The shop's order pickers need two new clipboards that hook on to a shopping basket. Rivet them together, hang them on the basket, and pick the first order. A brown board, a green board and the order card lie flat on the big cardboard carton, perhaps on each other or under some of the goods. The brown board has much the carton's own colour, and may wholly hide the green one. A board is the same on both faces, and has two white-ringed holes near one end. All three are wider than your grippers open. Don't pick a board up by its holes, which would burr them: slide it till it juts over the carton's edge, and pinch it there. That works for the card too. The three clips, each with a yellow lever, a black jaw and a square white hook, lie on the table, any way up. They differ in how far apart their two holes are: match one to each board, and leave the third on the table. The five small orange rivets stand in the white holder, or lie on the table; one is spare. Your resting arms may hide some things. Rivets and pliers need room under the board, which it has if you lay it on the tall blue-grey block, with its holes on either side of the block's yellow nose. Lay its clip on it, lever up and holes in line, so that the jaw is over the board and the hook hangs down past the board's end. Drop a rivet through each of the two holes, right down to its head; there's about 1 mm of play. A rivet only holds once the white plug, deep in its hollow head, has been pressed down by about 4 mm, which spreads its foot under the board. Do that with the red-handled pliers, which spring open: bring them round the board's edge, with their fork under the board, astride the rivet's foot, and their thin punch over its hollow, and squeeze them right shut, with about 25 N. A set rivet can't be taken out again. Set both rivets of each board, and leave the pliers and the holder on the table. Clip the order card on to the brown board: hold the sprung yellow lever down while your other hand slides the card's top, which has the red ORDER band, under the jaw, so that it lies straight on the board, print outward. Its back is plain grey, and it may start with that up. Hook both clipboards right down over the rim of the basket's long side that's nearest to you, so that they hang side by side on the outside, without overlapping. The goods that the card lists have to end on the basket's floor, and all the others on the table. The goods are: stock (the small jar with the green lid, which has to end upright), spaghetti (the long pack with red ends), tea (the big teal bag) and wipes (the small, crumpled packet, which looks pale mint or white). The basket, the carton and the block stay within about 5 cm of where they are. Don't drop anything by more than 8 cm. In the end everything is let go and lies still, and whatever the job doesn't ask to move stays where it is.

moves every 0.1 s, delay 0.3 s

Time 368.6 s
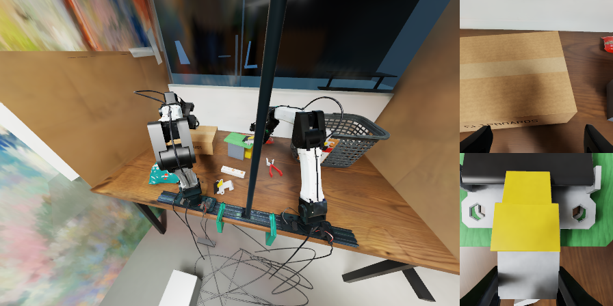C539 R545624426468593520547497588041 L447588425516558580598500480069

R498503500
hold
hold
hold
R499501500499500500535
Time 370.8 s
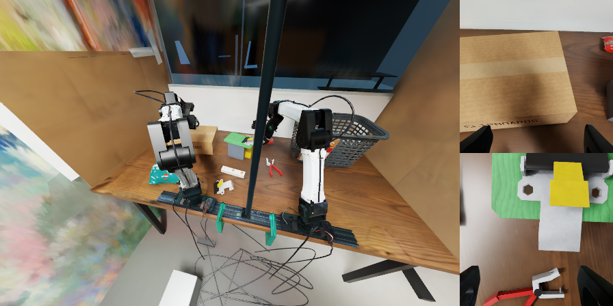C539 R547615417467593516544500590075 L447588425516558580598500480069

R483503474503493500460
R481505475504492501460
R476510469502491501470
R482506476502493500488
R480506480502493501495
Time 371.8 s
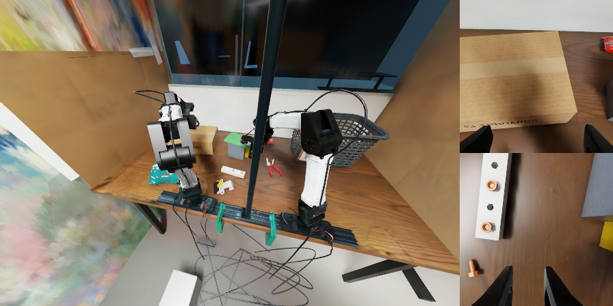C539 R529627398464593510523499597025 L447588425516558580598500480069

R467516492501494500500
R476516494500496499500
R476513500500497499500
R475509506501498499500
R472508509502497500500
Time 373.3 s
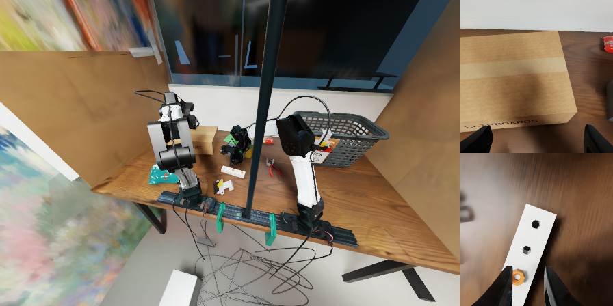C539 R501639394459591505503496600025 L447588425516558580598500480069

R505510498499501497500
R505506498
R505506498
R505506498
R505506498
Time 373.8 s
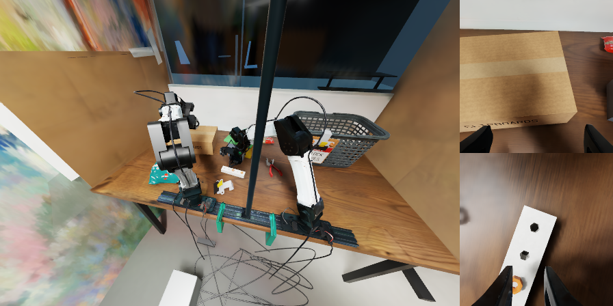C539 R501642394460591504503497600025 L447588425516558580598500480069

R504505498
R503503499
R501502500
hold
hold
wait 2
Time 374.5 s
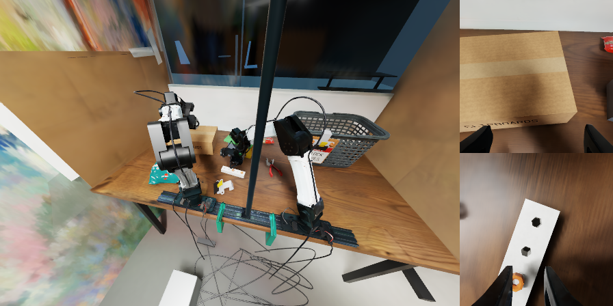C539 R502643394462592504503497600025 L447588425516558580598500480069

R503500497
R505499495
R506498493
R505492496
R505488497503500502500
R505483498504500503500
R503481501504500503500
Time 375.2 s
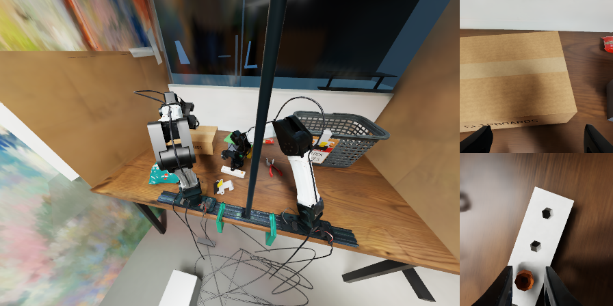C539 R504647391464593502504499600025 L447588425516558580598500480069

R501482504504500503500
R500484505503500502500
R500485505503500502500
R500484505503500502500
R500484505503500502500
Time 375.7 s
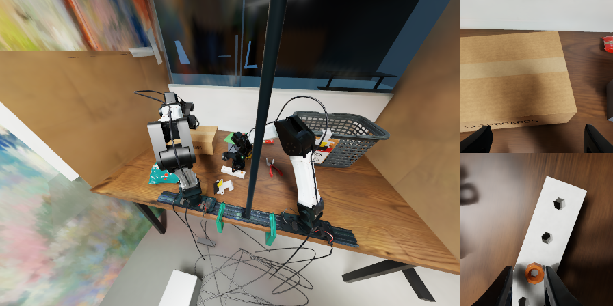C539 R505647389464593502504499600025 L447588425516558580598500480069

R500485505503500502500
R499489504502500502500
R499494502
R500498502
R500498502
R500498502
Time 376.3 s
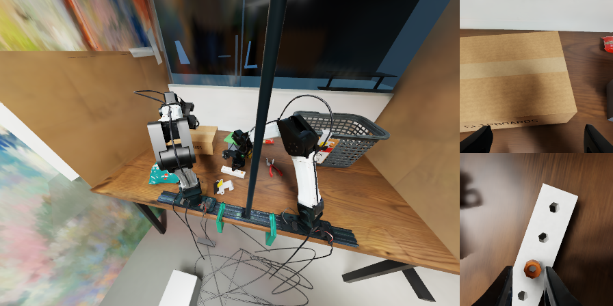C539 R505644390462593504504497600025 L447588425516558580598500480069

R499498502
R499498502
R499498502
R499498502
R499498501
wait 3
R499503500
R500506500500500499500
R500509500
R501510501
R501513500499500498500
R501516499498500498500
R501517500498500498500
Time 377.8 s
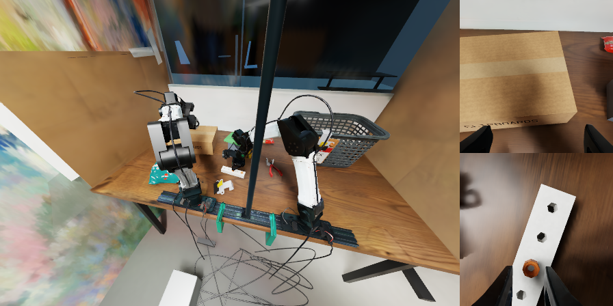C539 R505643390462592504504497600025 L447588425516558580598500480069

R501517500
R501517499498500498500
R501517499498500497500
R502518499498500497500
R502515499498500498500
R501508499
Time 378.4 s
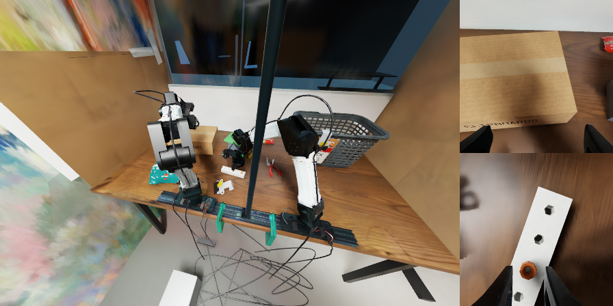C539 R505644391461592505504496600025 L447588425516558580598500480069

R501504499
R501503499
R502503499
R502503498
R502502498
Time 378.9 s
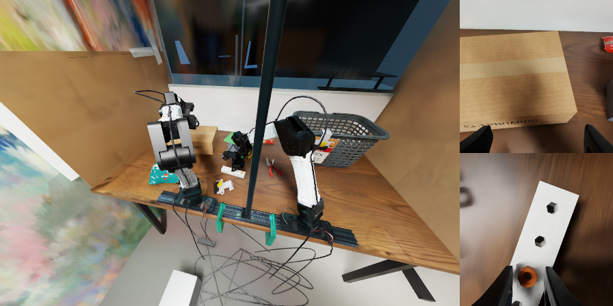C539 R505647391462593503504498600025 L447588425516558580598500480069

R502502498
R502502498
R502502498
R502502498
R501502498
R501502498
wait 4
R500501500
R500502500499500499500
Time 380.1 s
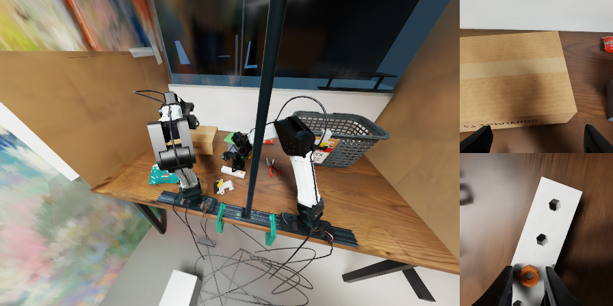C539 R505648390463593503504498600025 L447588425516558580598500480069

R500502499
hold
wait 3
R499499501500500500486
R499498502500500500486
R499499502501500500493
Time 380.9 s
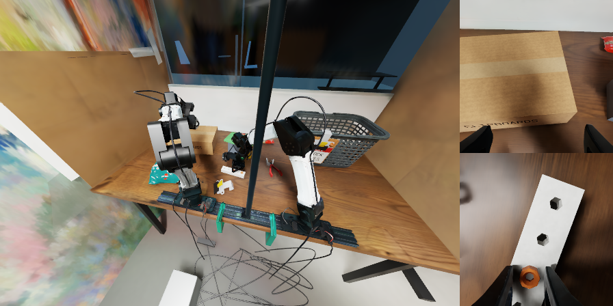C539 R505649390463593503504498600025 L447588425516558580598500480069

R498499502
R499499502
R500499502
R500499502501501500506
R499499502
hold
R500499502
R500499502
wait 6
R499491500501500501500
R499484501502500502500
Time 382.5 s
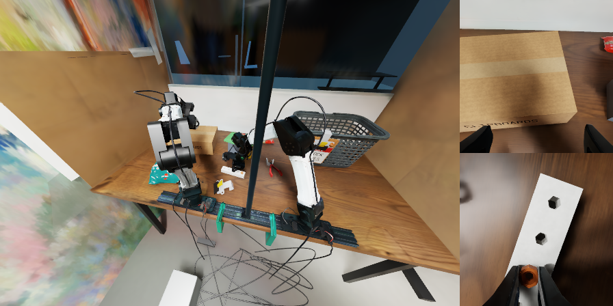C539 R505648390464593503504498600015 L447588425516558580598500480069

R497476503504500503500
R496469505505500504500
R495460506506499505500
R494454507506499505500
R494452505505499504500
R496452503504499504500
R502452508503501504500
R506451514504503504500
R516449526504510504500
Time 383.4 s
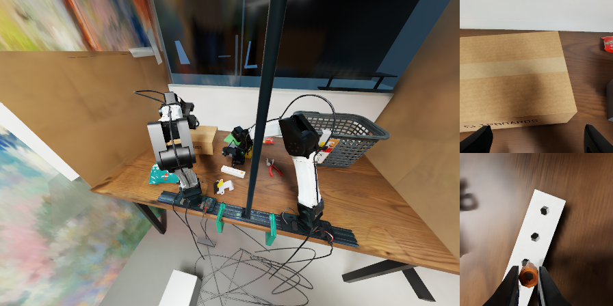C539 R505638392463593506504495600015 L447588425516558580598500480069

R524448533503516504500
R529448539503520504500
R530449541503522505500
R530452541503523504500
R530457540501524504500
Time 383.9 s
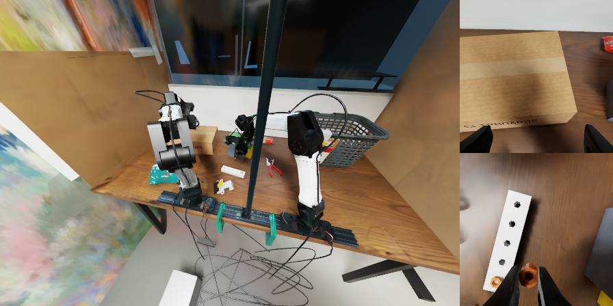C539 R510624400463592512515494599015 L447588425516558580598500480069

R531475531496524501500
R534492521491524499500
R524502510491517499500
R517510507493513499500
R513513504494509499500
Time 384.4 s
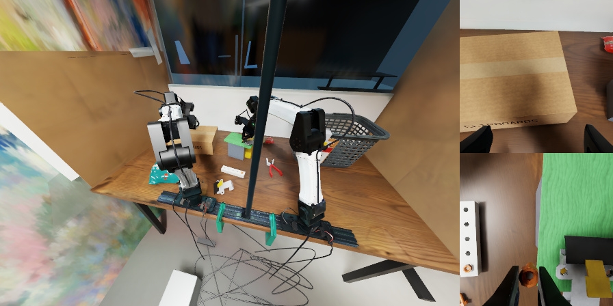C539 R522606416466590526545492589015 L447588425516558580598500480069

R512514502494507499500
R510515503496505500500
R507514504498503500500
R505515503
R506518500497501500500
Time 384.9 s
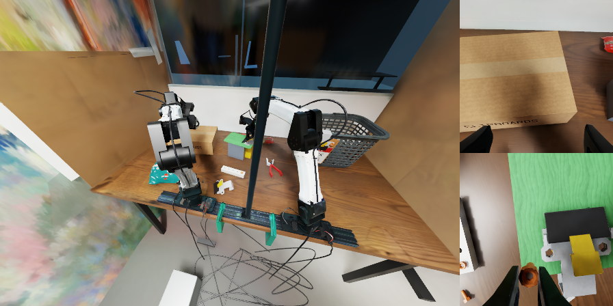C539 R528609420471593524557497582015 L447588425516558580598500480069

R506518499496501500500
R505517500497501500500
R504515502498500501500
R503515502
R504514499497500500500
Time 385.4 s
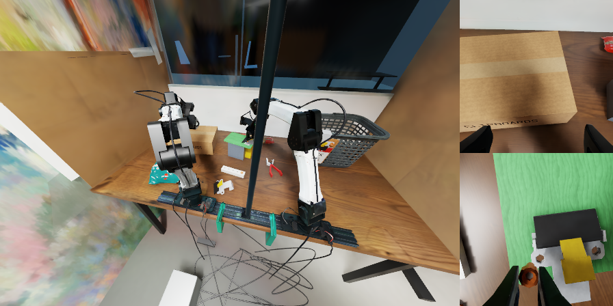C539 R529611423471592527559495581015 L447588425516558580598500480069

R503513497497499500500
R503510496497499500500
R504509495497499500500
R504509495497499500500
R504509495497499500500
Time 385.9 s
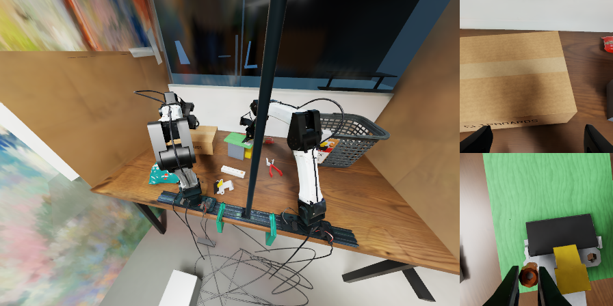C539 R529613425471591528559494580015 L447588425516558580598500480069

R502506496
R500502497
R499501498
R499500498
hold
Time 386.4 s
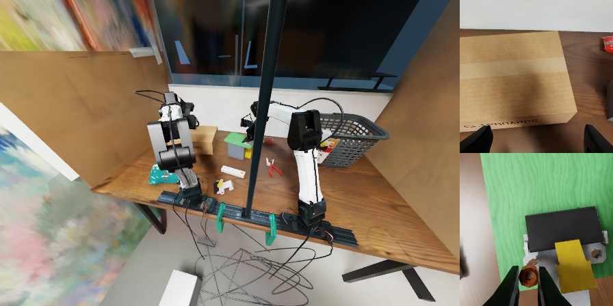C539 R530615424471592527559495580015 L447588425516558580598500480069

hold
hold
R501501501
R502504502500501499500
R503504503500501498500
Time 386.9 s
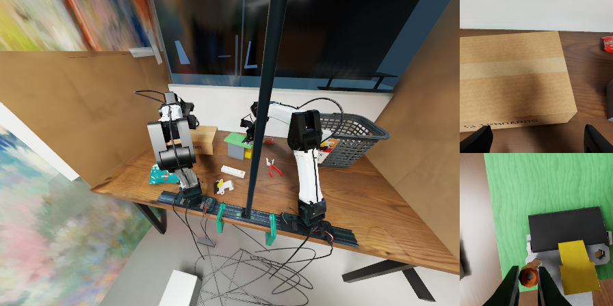C539 R530616424470592526559496581015 L447588425516558580598500480069

R503504503500502497500
R503504504501502497500
R503504504
R503504503
R502504503
R502503502
R502503503
R501503502
R500503502
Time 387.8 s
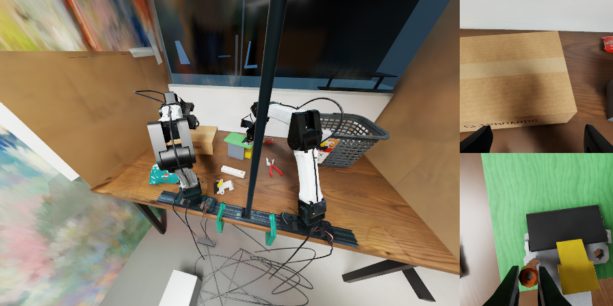C539 R530616424471592526559496581015 L447588425516558580598500480069

R500502501
hold
hold
R498499500
R499498500
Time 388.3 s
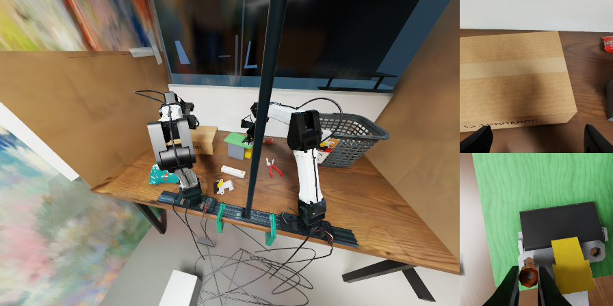C539 R531617425473593527560494580015 L447588425516558580598500480069

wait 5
R499499500
R499498500500499501500
R498499500
R498499500
R497502500
R498504500499499501500
R498507500498499501500
R498510500497499501500
R497507500
R498505500
R498505499
R498505499
R498505499
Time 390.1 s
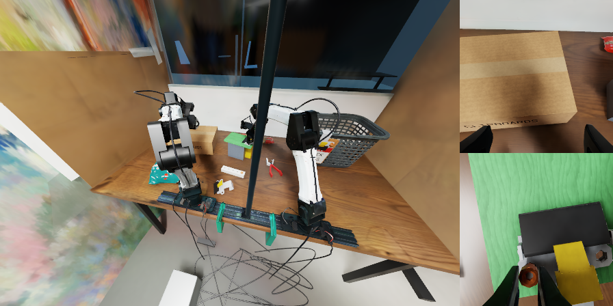C539 R531619425473593525560496580015 L447588425516558580598500480069

R498505499
R498504499
R499503499
R499503499
R498503499
R499503498
R499503498
R499502498
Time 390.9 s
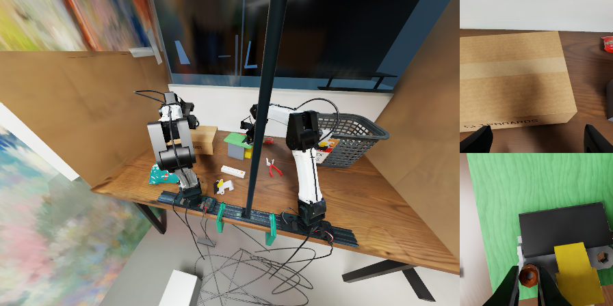C539 R531620425473593525560496580015 L447588425516558580598500480069

R500502498
R500502498
R500502498
R500501499
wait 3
R500499500499500499514
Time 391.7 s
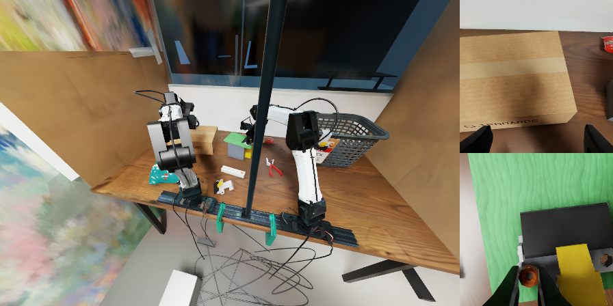C539 R530621425472593524559497580015 L447588425516558580598500480069

hold
R500498501500500499496
R500494504502500500491
R500493504
R500494503
R500495503
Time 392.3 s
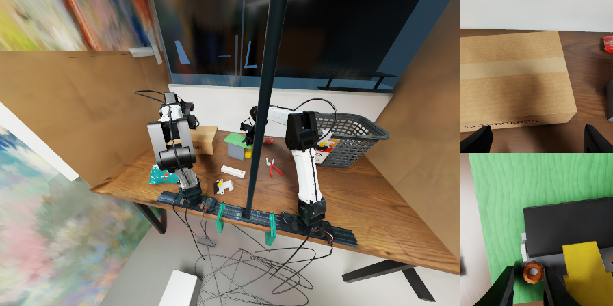C539 R531622424473594521559499580021 L447588425516558580598500480069

R500497502
R501491500502500500500
R501486499503501501500
R501478499505501501500
R501471498506501502500
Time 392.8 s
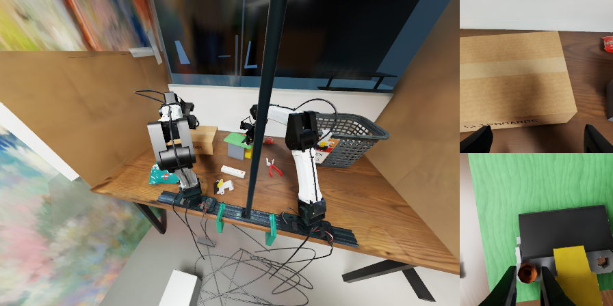C539 R530620425472593523559497581019 L447588425516558580598500480069

R500460496506500502500
R499451493505500501500
R497447494506501501500
R496446494506501502500
R493471485506494504505
R489495477506488506505
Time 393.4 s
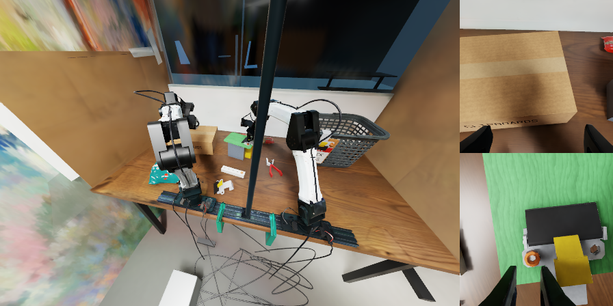C539 R531613423472593524559497581019 L447588425516558580598500480069

R491508473502487505500
R489518466499483505500
R487521465501480506500
R488515468501482506500
R487515466501481507500
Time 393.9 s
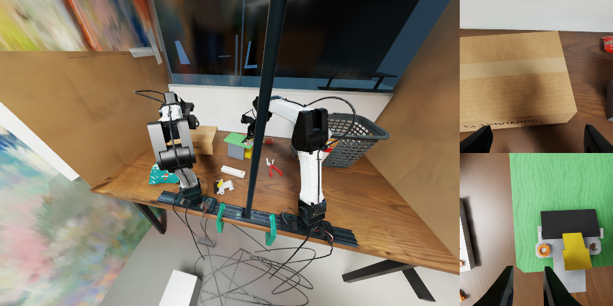C539 R529608419467590526553495585023 L447588425516558580598500480069

R487517465502480508500
R489514467501482507500
R488516465501481507500
R486518465502479508500
R488515467501482507500
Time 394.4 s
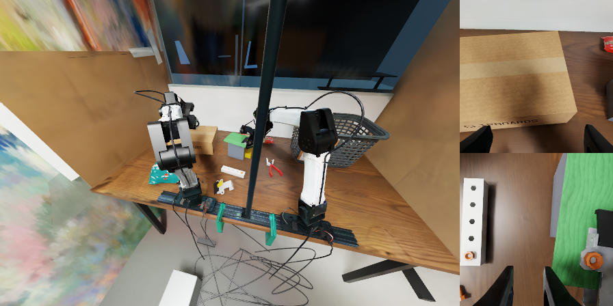C539 R526619409456588518534497594023 L447588425516558580598500480069

R488516465501481507500
R487518464502480508500
R489515467502482508500
R489515468502483507500
R490513472502484507500
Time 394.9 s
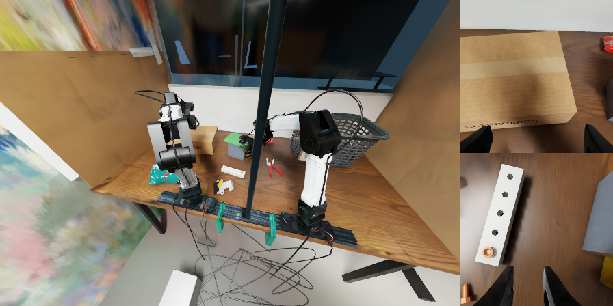C539 R523628399448585509513498599023 L447588425516558580598500480069

R491514471501485506500
R492512475501487506500
R494509479500491505500
R495510483499494504500
R497511486498496503500
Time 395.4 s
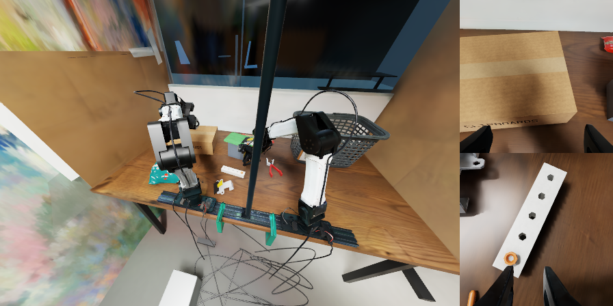C539 R521635390442581500494496600023 L447588425516558580598500480069

R497513487498497502500
R498515487497497501500
R498517486496498501500
R499518486496498501500
R499517485496498501500
